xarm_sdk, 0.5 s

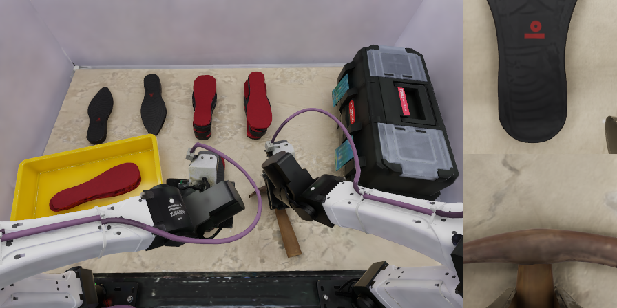R 243 -131 26, 52 12 -84, 23 -97 0, 23. L 187 57 88, 59 -3 -81, -6 -100 0, 90. Camera 0 -7 694, 49 -1 -87, -1 -100 0
right.set_servo_cartesian([242.8, -131.2, 26.4, -180.0, -32.4, 13.3])
right.set_gripper_position(212)
left.set_servo_cartesian([187.4, 57.5, 88.4, -179.7, -36.1, -3.4])
left.set_gripper_position(843)

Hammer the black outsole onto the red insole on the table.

right.set_servo_cartesian([241.1, -132.8, 25.4, -180.3, -32.0, 13.5])
right.set_gripper_position(0)
left.set_servo_cartesian([186.3, 56.9, 88.1, -179.9, -35.7, -3.6])
left.set_gripper_position(850)
